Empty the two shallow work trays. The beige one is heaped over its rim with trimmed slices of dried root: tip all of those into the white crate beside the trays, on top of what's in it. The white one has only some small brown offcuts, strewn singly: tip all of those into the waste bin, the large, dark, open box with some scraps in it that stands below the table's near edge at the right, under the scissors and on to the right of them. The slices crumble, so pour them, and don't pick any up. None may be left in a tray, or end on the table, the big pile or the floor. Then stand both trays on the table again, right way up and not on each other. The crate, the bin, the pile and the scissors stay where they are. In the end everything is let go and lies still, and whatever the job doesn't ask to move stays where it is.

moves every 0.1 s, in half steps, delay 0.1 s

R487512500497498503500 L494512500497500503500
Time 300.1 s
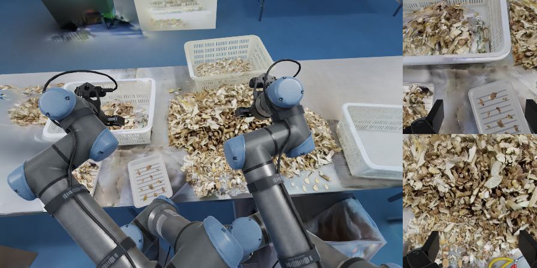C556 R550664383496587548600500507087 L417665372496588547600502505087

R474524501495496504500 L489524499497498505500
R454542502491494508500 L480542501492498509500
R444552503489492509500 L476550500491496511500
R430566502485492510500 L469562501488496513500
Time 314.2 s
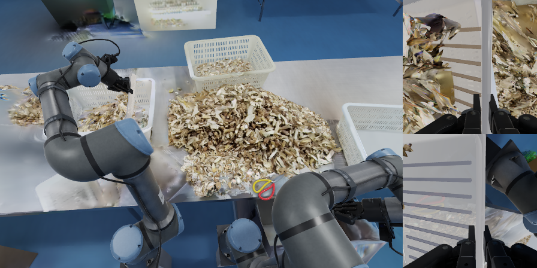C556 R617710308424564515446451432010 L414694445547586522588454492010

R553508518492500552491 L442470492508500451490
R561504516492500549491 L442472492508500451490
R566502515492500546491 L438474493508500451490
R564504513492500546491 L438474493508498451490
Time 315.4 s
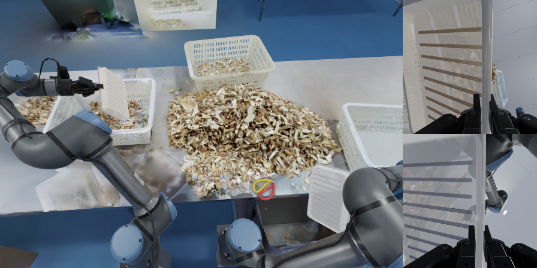C556 R642714314401504511490421439010 L386681440593524529530406483010

L493500501500498494490
L496500501
hold
hold
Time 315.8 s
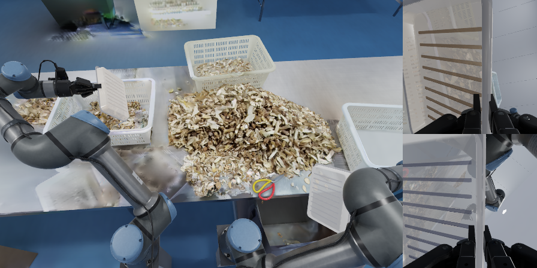C556 R642714314401503511491421439010 L385681440593521530527405482010

hold
hold
hold
hold
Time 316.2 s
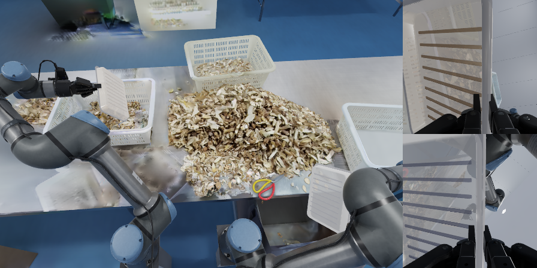C556 R642714314401503511491421439010 L385681440593521530527405482010

R492494507501494492491 L499486498498500507490
R485486513503488485491 L496470495498498513490
R471472525506480471491 L494450490497498524490
R465464530510474465491 L493440485496496530490
R455458536512470458491 L492436478493496538490
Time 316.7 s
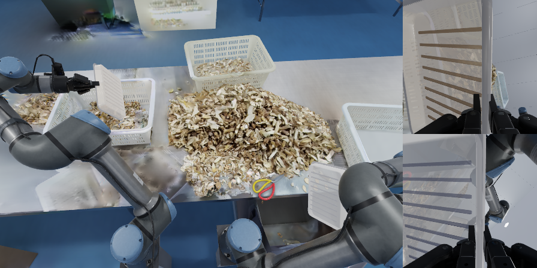C556 R639711316401514503487424436010 L384676439591530530536408484010

R452458539515466456491 L489436472491494539490
R444456546520464453491 L487444458490494546490
R442454550525462452491 L487452448489494549490
R438452554528460452491 L488470434488494553490
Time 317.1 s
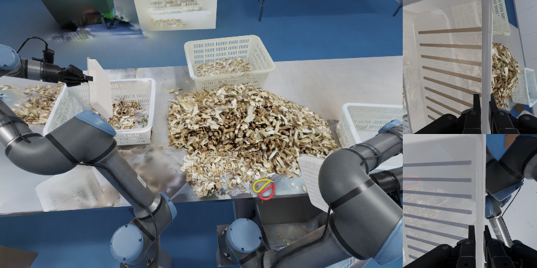C556 R630703324410542486482436426010 L382665433578554531559420490010

R436452555529460454491 L487484427488494553490
R431454557532460457491 L486506414487494556490
R428454560536460459491 L485516410486494557490
R425456563538460462491 L486532401484494558490
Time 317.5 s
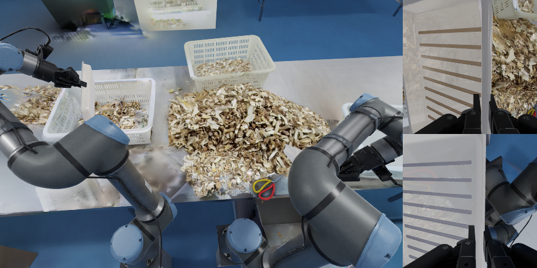C556 R618695334432569476487456411010 L379663420554579528583444499010

R423456564541458465491 L486538398484494558490
R420460564542458469491 L487548393484494558490
R417460563545456469491 L487556393484494558490
R416464562546458474491 L487564393483494557490
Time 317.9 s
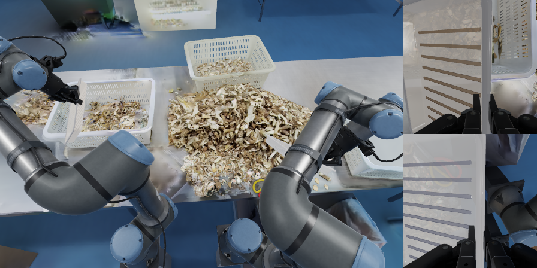C556 R604687346455587482505482402010 L376671401521596520597478506010

R415468563546456476491 L487570393483494554490
R412474563545456482491 L485576394482494553490
R409478563547454484491 L486580395483496551490
R405484558546452489491 L486584404485496547490
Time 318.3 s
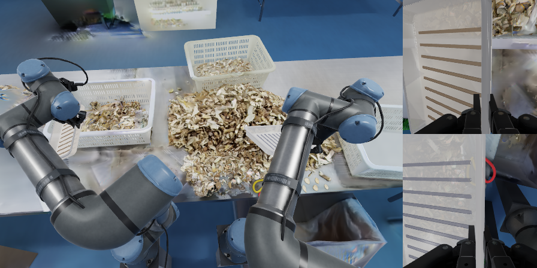C556 R589681358471596498531508405010 L374685381486599509599513510010

R404490557546450492491 L486588407485496544490
R400500552541448499491 L486592417486496539490
R399508548538450501491 L486594422489498536490
R395522541530450504491 L486598438491498529490
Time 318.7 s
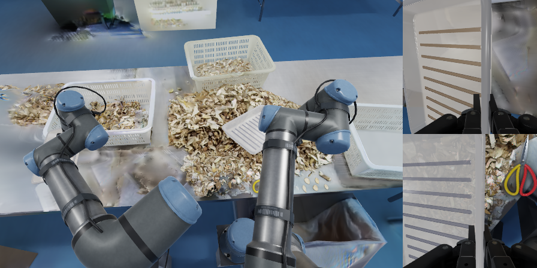C556 R571680368473595516559530425010 L371702364460592500591540510010

R392530537524450503491 L487602445491500523490
R389544530517450504491 L488606465495500515490
R388552523511452504491 L488610476496502511490
R384564513505454503491 L487612491498502507490
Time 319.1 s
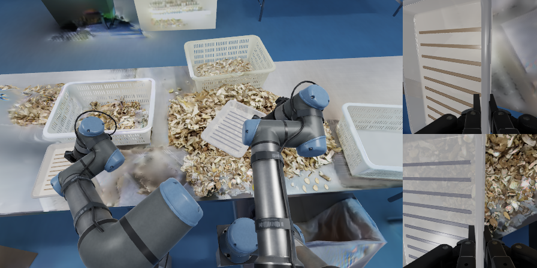C556 R552686374464591520578541452010 L369721355448585496585552508010

R383568508504456502491 L487610498498504504490
R381578500501460502491 L488606508
R380582495501462502491 L489604512500504500490
R378586487500464500491 L492596512
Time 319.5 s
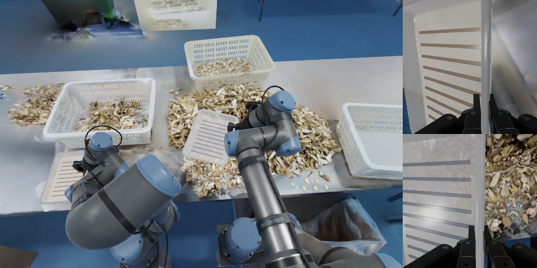C556 R531699376459591511587542476010 L367741355446584496584554506010

R375588484500464500491 L494592511500504500490
R377588480499468498491 L495576507
R378590481500470500491 L498566504
R378590481500474500491 L500548500
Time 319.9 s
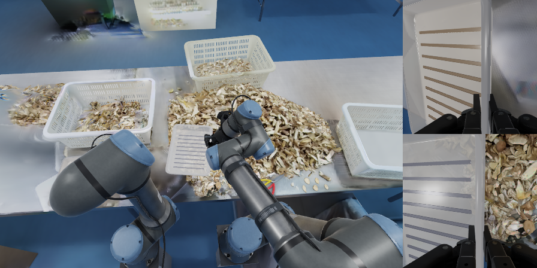C556 R508715373458591502591542496010 L366757357446584497584554504010

R377590480500474500491 L500542500
R379586483499478498491 L500528500
R381584484500480500491 L500522500
R386582490500484500491 L500510500
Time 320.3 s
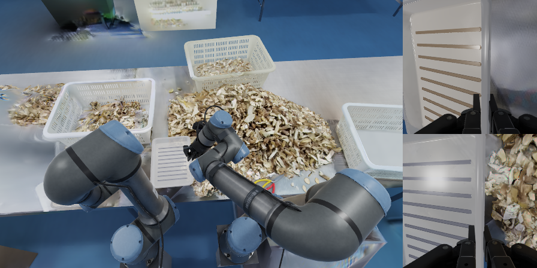C556 R486731370458591495590542510010 L366764357446584497584554504010

R388578493500486500491 L500506500
R400574497500490500491 L500502500500500500518
R406568499501492502491 L500502500500500500518
R426566500 L503500500500500500518
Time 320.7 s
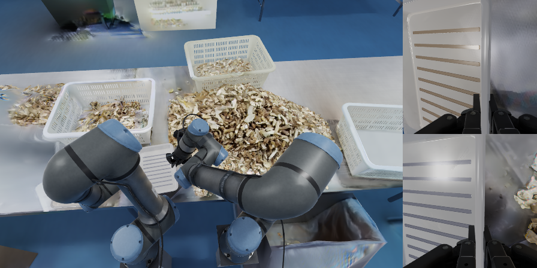C556 R466746369459591492589542517010 L366765357446584497584554504014

R438562501500496500491 L503498500500500500510
R464560502 L508488501
R482558500 L511480501
R499550498 L523462502
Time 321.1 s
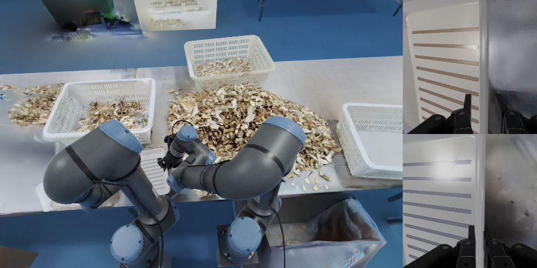C556 R456757369459591491589542519010 L367764357446584497584554504028

R502542499 L530452501
R502528499 L539436503500500500511
R502522499 L544430502500500500511
R500512497 L544426505501500502526
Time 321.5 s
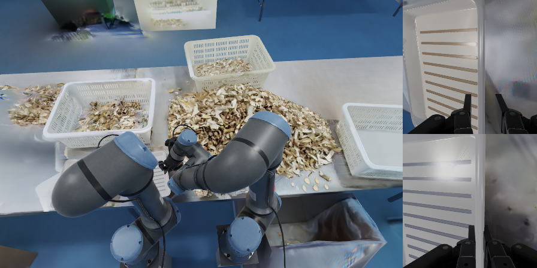C556 R456764369459591491589542519010 L372755357447584497584554504033

R499506498 L542430503501500502516
R499502498498500501519 L534442505501500502530
R500500500498500501519 L528452505500500500518
R502498499500500500519 L518468503500500500515
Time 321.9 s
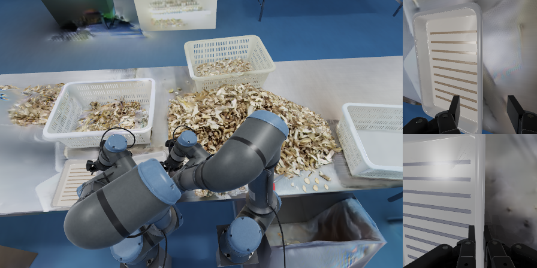C556 R456766369459591491589542519016 L380744357446584497584554504060

R500496500501500502507 L514476501
R504488499 L506488500
R508480501 L503492503
R518460503
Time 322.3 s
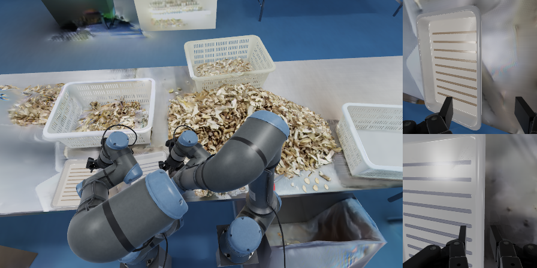C556 R457764369458591491588542519028 L382740357446584497584554504069

R524448506
R529430506500500500512
R533424508500500500512
R533420508500500500526
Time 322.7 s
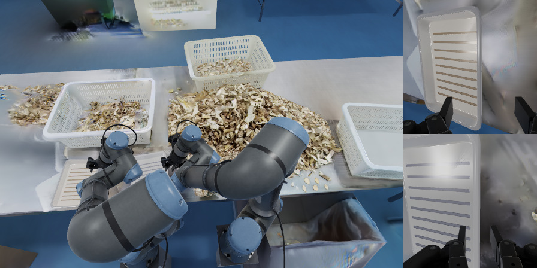C556 R462755370459591491589542519035 L382740358446584497584554504069

R531426508501500502515
R525438505501500502528
R522448504500500500515
R514464504498500501513
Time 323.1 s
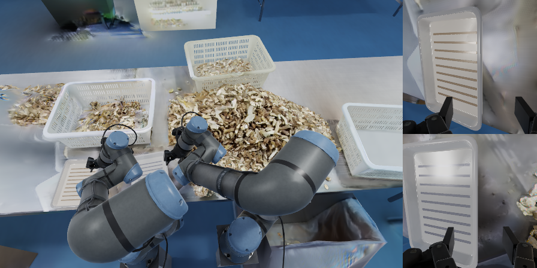C556 R467742371459591491589542519063 L382740358446584497584554504069

R508474503
R504488502
R501494502
hold
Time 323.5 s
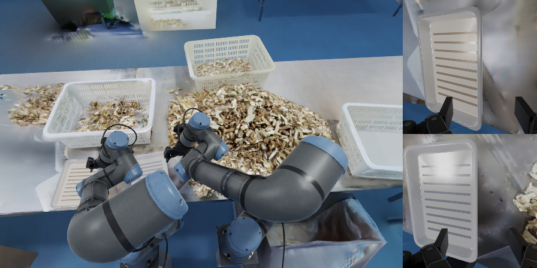C556 R469739372459591491589542519070 L382740358446584497584554504069

hold
hold
hold
hold
